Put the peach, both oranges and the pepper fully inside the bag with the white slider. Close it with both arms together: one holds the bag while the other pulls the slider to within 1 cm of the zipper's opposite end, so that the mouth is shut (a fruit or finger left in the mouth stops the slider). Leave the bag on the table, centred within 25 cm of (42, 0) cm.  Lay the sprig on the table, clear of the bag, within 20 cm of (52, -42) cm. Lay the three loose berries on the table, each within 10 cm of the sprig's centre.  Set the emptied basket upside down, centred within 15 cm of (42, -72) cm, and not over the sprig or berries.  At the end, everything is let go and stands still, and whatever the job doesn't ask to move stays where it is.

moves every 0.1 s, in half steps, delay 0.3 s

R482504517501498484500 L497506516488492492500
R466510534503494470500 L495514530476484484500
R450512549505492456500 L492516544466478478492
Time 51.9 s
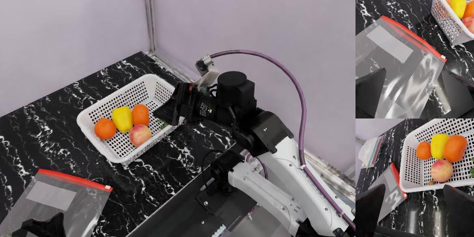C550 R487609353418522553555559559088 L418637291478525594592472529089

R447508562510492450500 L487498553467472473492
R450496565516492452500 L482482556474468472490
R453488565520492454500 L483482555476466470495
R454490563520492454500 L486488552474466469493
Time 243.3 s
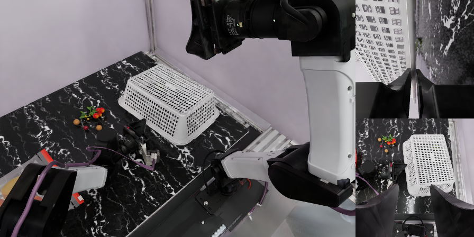C550 R504562357438541567574501567047 L467661383566515574490599488008

L501504496
L500502497
hold
hold
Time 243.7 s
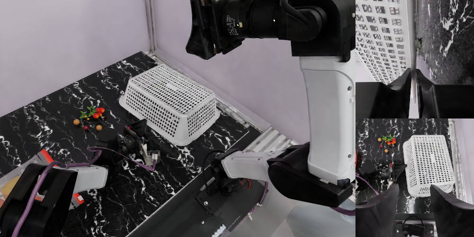C550 R504562357438541567574501567047 L467661383566515574490599489008

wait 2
L500506497493502502514
L501510499488502508505
L501514499484500512515
L500508500482500514507
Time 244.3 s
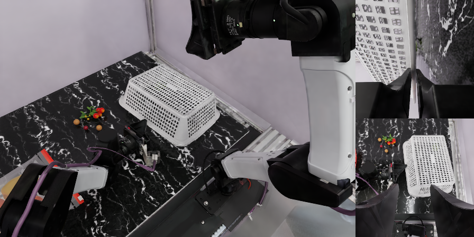C550 R504562357438541567574501567047 L467661383566516574489599489008

L499494504485500516520
L498478509490500518513
L480474493492498515510
L463478472493496510500
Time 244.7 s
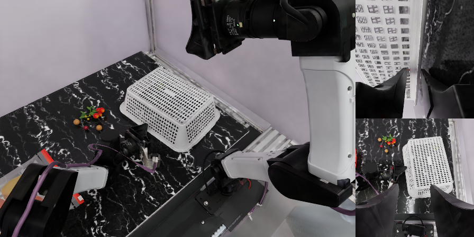C550 R504562357438541567574501567047 L467668381566525571485597479025

L456458450496490507500
L457440437496482507500
L462434452500480506500
L467416459504472504500
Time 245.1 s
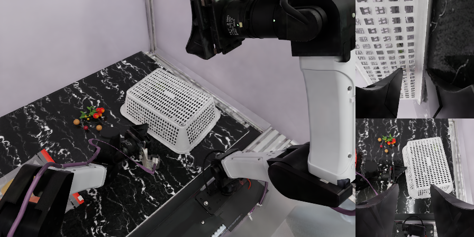C550 R504562357438541567574501567047 L467668377566532569480595476036

L474412458503468503500
L480416444500464503500
R481522491490496502500 L477422436501462501500
R461542484479492503500 L465434431501460501500
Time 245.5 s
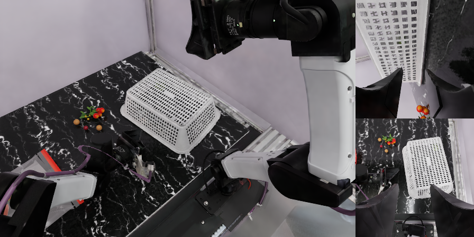C550 R504562357438541567574501567047 L462661366558536573479593471036

R448558480472490504500 L451454429500458500500
R450554487471498509500 L442468429500458500500
R452550494472504510500 L442470429503458500500
R447546490472502513500 L442468427507458498500
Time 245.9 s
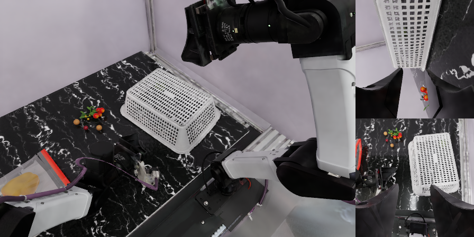C550 R499568353432548556566506575047 L461653354548537579481593468036

R456526492482500514500 L454464453510466498500
R454526491480500514495 L454462453511466497500
R450528487478496515495 L451462450511464497500
R439540481474492514495 L445468429510462498500
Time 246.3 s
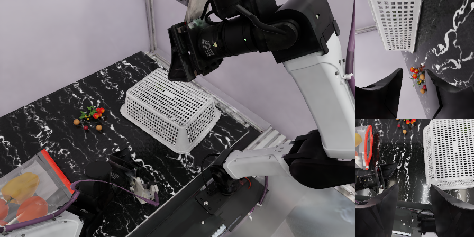C550 R493577351432555549566516574047 L457653342538540583483592463036

R447530482480492514500 L456468447511468497500
R444528479478490515500 L455466449511466497500
R441528476477488517500 L449470446511464497500
R433540472473486516500 L444476428508460497500
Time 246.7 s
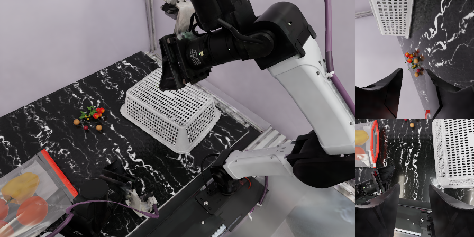C550 R488585350431559542565525571043 L452652331528540587487592462036

R443528476477488514500 L453476444508466497500
R440528473477486514495 L450478445508464497500
R435530474474486514495 L444488439504462498500
R428544470468484514500 L438498420501460501500
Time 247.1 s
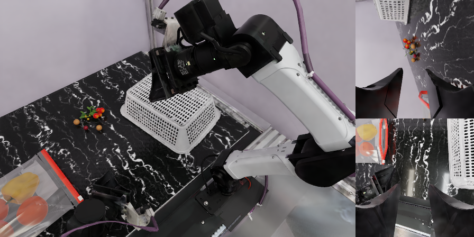C550 R481592348428562532562535570042 L448650321519537591491593464036

R423552466464482513500 L436502421501458501500
R420552466464482516500 L431508430501458501500
R422544465466482517500 L430518440500458503500
R422544465466482517495 L429528450500460506505
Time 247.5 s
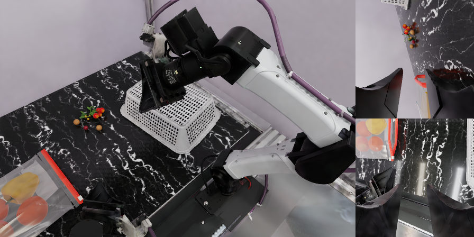C550 R473602345425564518557547567038 L444647310508533594497594467036

R421540462467482519495 L434528457502462504505
R423538463467482519500 L437526462504464504500
R426542460466482517500 L440524468507464501500
R426542460466482517500 L443524471510464501500
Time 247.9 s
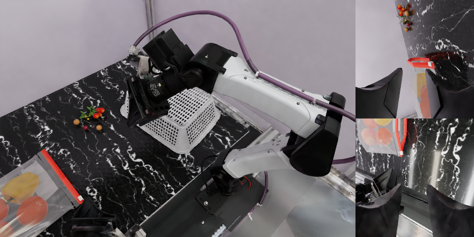C550 R464613341424564502552560561034 L437651302495534594501594466040

R430540458468484517500 L446520473510466501500
R432542456470484519500 L459508482511474499500
R435542453470484519500 L471494490510480498500
R438538455473484518500 L481486497511484497500
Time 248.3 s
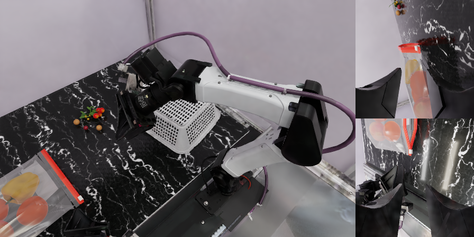C550 R456622338422562489548569554033 L431656297485534593502594466040

R441540452474486517500 L484486499508486500500
R443542449477486517500 L486488498507488501500
R449538449477486517500 L486490498506488500500
R449542449478488515500 L489492498504490501500
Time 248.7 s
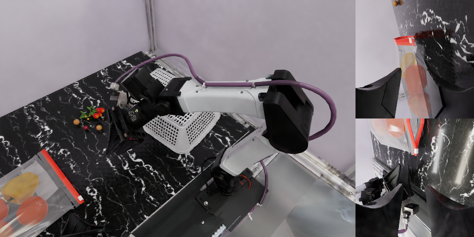C550 R448632333422558477544577546033 L428658296481533592505594467040

R451540450480488517500 L493496499503494500500
R453536450480488517500 L496498502
R465518461485490516500
R467508468487492515500
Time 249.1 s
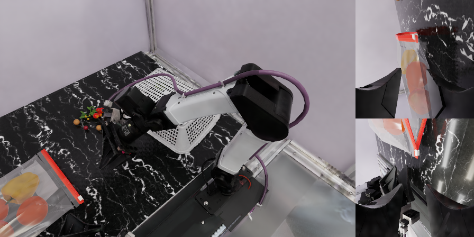C550 R442643327422553468540583539033 L427657295477530592506595470040

R473502470489492515500
R474508469489492512500
R483516468489492509500
R487512470490492508500
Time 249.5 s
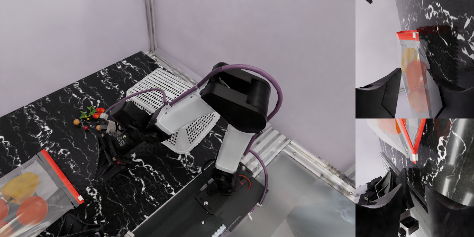C550 R436649322420548463536587534033 L426657295476530592506595471040

R487506472490492508500
R489502474490492508500
R490504475492492506500
R493506475492492506500
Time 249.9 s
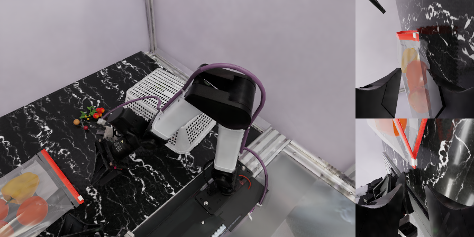C550 R434653320420545460535588532033 L426657295476530592506595471040

R496504475493492505500
R499500477495492503500
R500496479496492504500
R500496482496494504500
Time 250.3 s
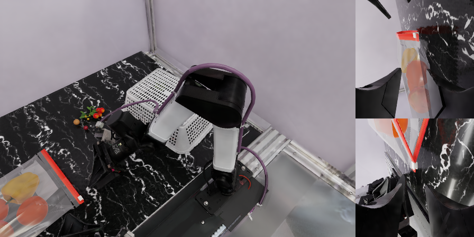C550 R433655319420544459533589530033 L426657295476530592506595471040

R502496483497494503500
R503498481496494502500
R505500483497494500500
R503500484497494500500
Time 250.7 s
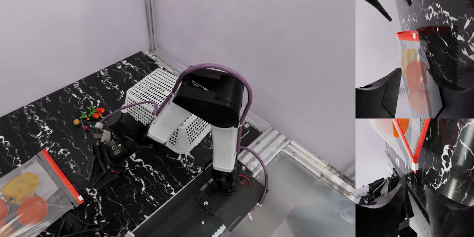C550 R432655319419542458532590530033 L427657296476530592506595471040

R504500490
R501500496
hold
hold
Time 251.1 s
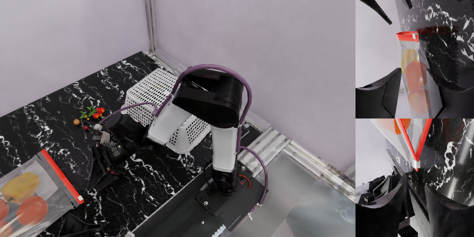C550 R432655317420542456531590529033 L427657296477530592507595471040

hold
R481512491 L494506516
R462522482 L486514530
R449526479 L480520544
R438514485502504504500 L481514551
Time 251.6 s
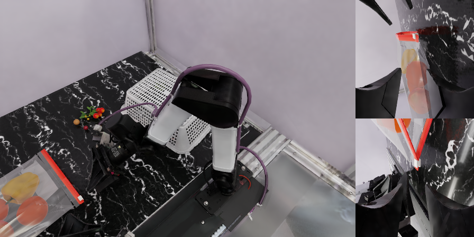C550 R433655316421541455531591529033 L427657296477530592506595470040

R442492502505508510500 L497498543507504495500
R444486506505510512500 L502490540511506494500
R449490506505510510500 L505490534510506495500
R453494504505508507500 L499496528507504495500
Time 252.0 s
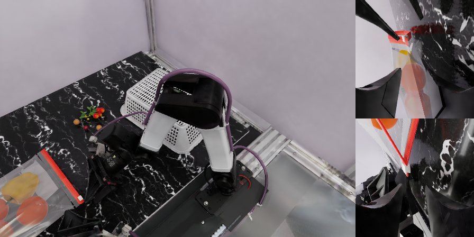C550 R429662310424543451534590528033 L422662301473533590505594467040

R462492506505508507500 L496498526
R468486512505508507500 L497494524505502497500
R473484516505508507500 L496496523
R474486514505508507500 L497498519
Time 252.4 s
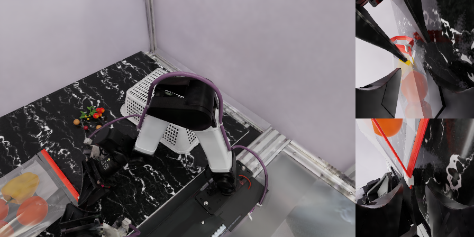C550 R426662309423543452533590528033 L422662304475532592505595468040

R477486514505506507500 L498498511
R477486514506506505500 L499496507
R479488511504506504500 L500494506
R486494509503504503500 L499494504
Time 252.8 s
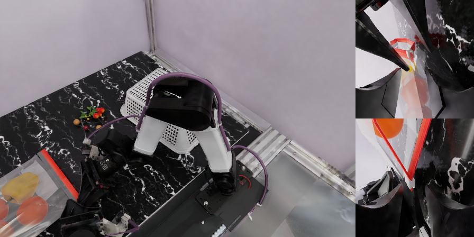C550 R425662309423542453532590528033 L421663307476531592505595469040

R496494504503502500475 L497496503
R501490501501500499475 L499496501
R501486501500500500483
R503486500500500500490 L500498500500500500469
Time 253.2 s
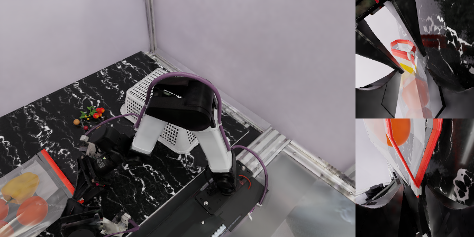C550 R422660311420541455531591529026 L421663308476531592506595470040

R503486500500500500490 L500498500500500500469
R503486500500500500491 L500500500500500500478
R504488501500500500491
R506488500500500500491
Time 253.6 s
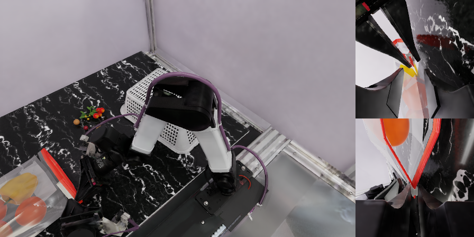C550 R421660311420541456531591529009 L421663308476531592506595470022

R506488500
R504490498
R504492498 L500498500501500499491
R503496500 L500500500500500500491
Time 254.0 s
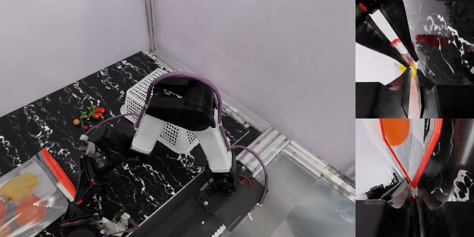C550 R421660311420541456531591529009 L421663308476531592506595470010

R503496500 L500502500499500499494
R503498497 L499502499499500499495
L499502499497500500495
hold
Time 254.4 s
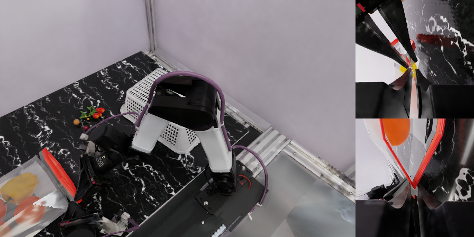C550 R422659311420542456532591528008 L421662308477530593506595471006

hold
hold
L499504499
L499504499
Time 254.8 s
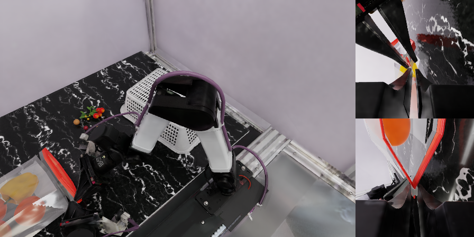C550 R422659311420541457532591528008 L421662308476530593506595471006

L499504499
L499504499
L499504499
L499504499
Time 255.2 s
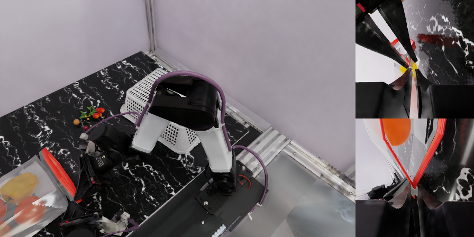C550 R422659311420541457532591528008 L421662308476530592506595471006

L499504499
L499504499
L499504499
L499504499
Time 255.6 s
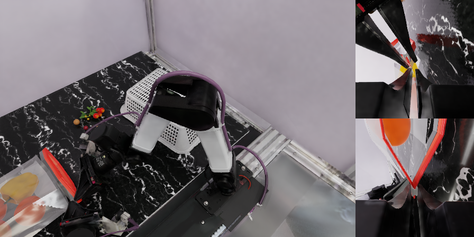C550 R422659311420541457531591528008 L421662308477530592506595470006

L499504499
R489500509
R481500518
R473500524 L499504499
R473500521 L500504497
R470502524 L503504497
R469502529 L504504496
R468502533 L505504497
R465502536 L503504497
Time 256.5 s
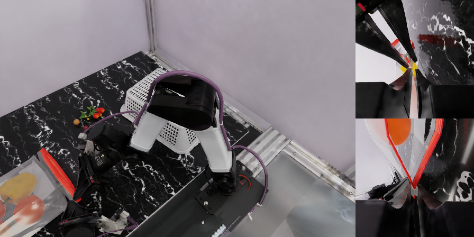C550 R421658311421541454531591528008 L421661308475530592506595471006

R464502540503508500492 L504506498
R461502543504508498492 L504506498
R461502543504510498492 L504506498
R464504543504512498492 L504506498
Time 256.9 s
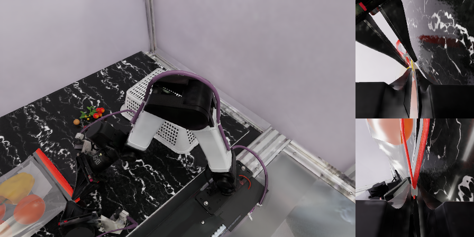C550 R420658311423540451529591529008 L420661308474530592506596471006

R467504540503514500492 L504506498
R470504540504514501492 L504506498
R469502537504514501492 L504506498
R469502537504514501492 L504506498
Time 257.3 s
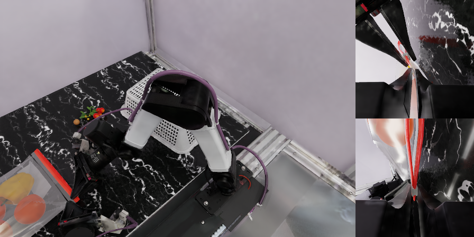C550 R419658312424541450529591529008 L420661308474529592507596471006

R472502534504514501492 L504504498
R476500530504512501492 L504504498
R480498528504512501492 L504502498
R483498525504512501492 L504502498
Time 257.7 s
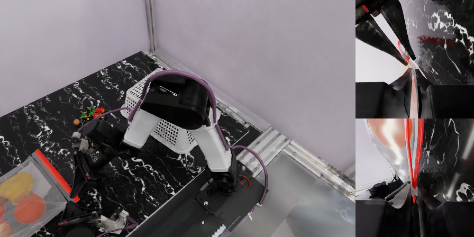C550 R418659313424540449530591528008 L420661308474530592507595471006

R486498522504512501492 L504502498
R487498521504510501492 L504502498
R488498519504510501492
R488498516504510501492
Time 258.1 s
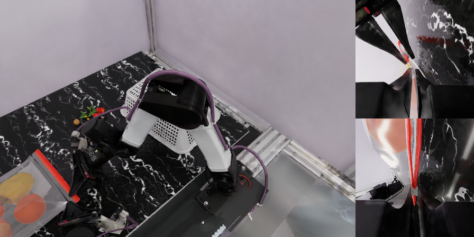C550 R417659314424541450530591528008 L420662308474530592506595471006

R492498512503506503492
L497502497
R505496488 L493500496
R506496481497492500492 L490500496
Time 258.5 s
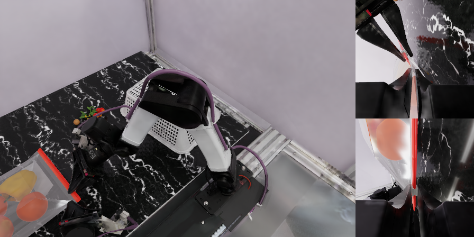C550 R415659317421542455532590528008 L421662309476530592507595471006

R509496478496492502492 L490500496
R509496478496490502492 L490500496
R509496478496490502492 L490500496
R509496478496490502492 L490500496
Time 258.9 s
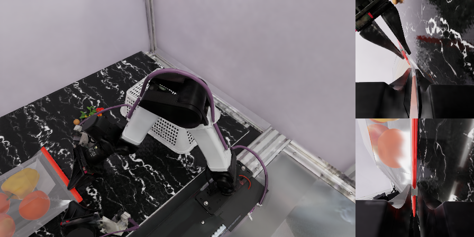C550 R414659319420542458533590529008 L422662309478531593506595470006

R509496481496492502492 L491500498
R508498483497492500492 L491500498
R508498485497494500492 L494500497
R509500487497494500492 L494502497
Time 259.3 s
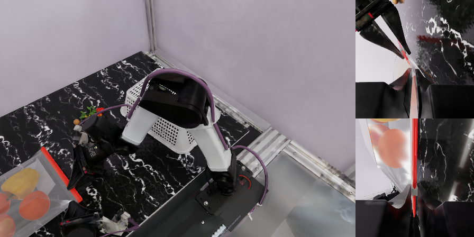C550 R414659319419542458532590529008 L422662308477530593506595470006

R509500487496494499492 L494502497
R509500487496494499492 L496502499
R511500488496494499492 L497502497
R509500490497494497492
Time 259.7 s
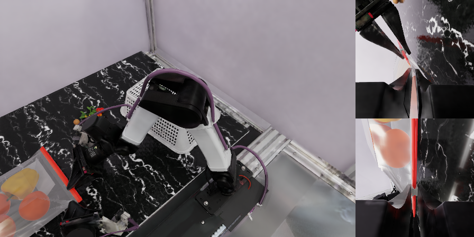C550 R414659319419542458532590529008 L422662308477530593506595471006

R509502490497494497492
R509502490497494497492 L496502499
R509502490497494497492
R509502490497496497492
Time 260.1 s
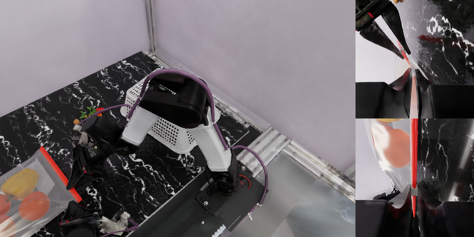C550 R414659319419541458531590529008 L422662308477530593506595471006

R508502491
R505504494
R504504498
R503504500
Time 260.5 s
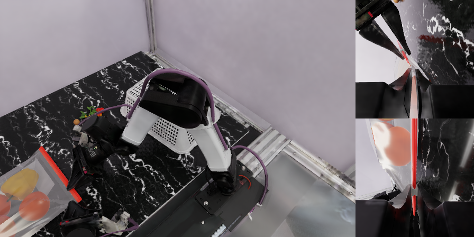C550 R414659318420541456531591529008 L421662308477530593506595471006

hold
hold
hold
hold
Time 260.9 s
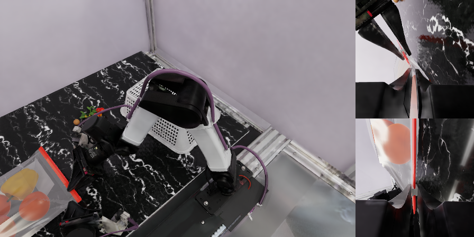C550 R415659318420541455530591529008 L421662308476530592506595471006

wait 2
R483502519
R464502537
R445502555
R430502569
R422500584501506501492 L506500503
R423500589504508501492 L509500502
R423500592504510501492 L509500502
R423500592504510501492 L507500504
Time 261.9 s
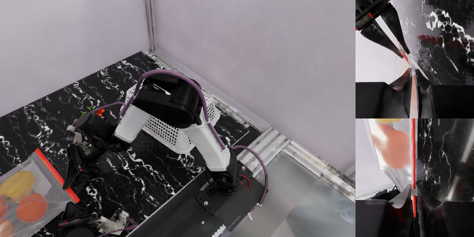C550 R408659321423541451530591528008 L420662308474530592506595470006

R424500593504510501492 L506500503
R423500595504510501492 L506500503
R424500596504510501492 L506500503
R426500595506512500492 L506500503
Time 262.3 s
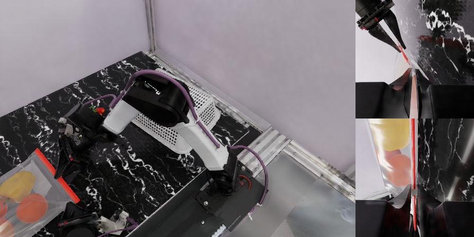C550 R400659329423541451530591528008 L420662308474530592506595470006

R430500593506512500492 L506500503
R438500587506512500492 L506500503
R446500581506512500492 L506500503
R454500572506512500492 L504500501
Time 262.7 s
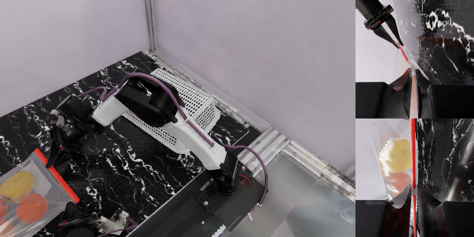C550 R389659338423540450530591528008 L420662308474530592506595470006

R461500567504512498492 L503500503
R465500563504512498492 L503500503
R472500558503512500492 L503500503
R475500555504512501492 L503500503
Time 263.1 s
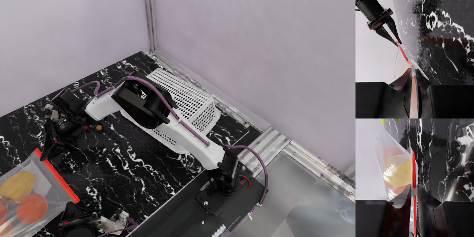C550 R383659343423540450530591528008 L420662308474530592506595470006

R476500554504512501492
R475500552504510501492
R473500554503510500492
R479500548503510500492
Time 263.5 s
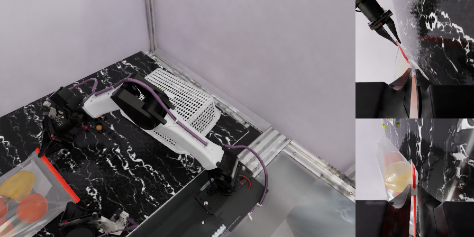C550 R381659346423541451530591528008 L420662308475530592506595470006

R485500543503510500492
R489500539503510500492
R489500536503510500492
R489500536503510500492
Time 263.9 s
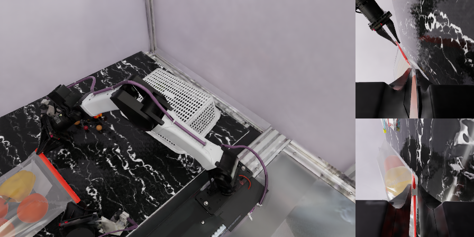C550 R378659349423540451529591529008 L420662308475531592506595470006

R489500536503510500492
R491502535503510500492
R492500527503508500492
R494500519503508500492 L497498500
